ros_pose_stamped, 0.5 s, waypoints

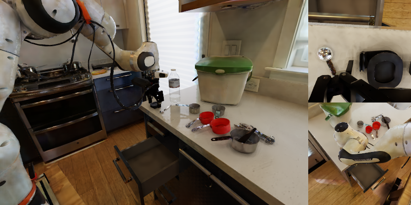R 651 98 8, -1 -1 -100, 21 98 -1, 88. Camera 85 -458 386, 65 64 -41, 67 -73 -8
pose: {position: {x: 0.6512, y: 0.0983, z: 0.0078}, orientation: {x: -0.107, y: -0.994, z: 0.004, w: 0.006}}
gripper: {position: 0.0875}

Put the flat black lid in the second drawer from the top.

pose: {position: {x: 0.6489, y: 0.1003, z: 0.0091}, orientation: {x: -0.111, y: -0.994, z: -0.003, w: 0.004}}
gripper: {position: 0.0873}
